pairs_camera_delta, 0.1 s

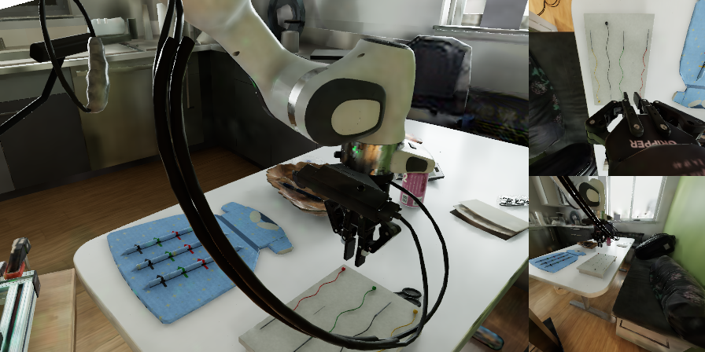R 153 134 684, -2 90 44, -66 -34 67, 20. Camera 572, 0 -90 -44

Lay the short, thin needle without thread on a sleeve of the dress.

position x=-21 y=+28 z=+3 rotation rx=+0.1 ry=+0.7 rz=-0.9 grip=+1
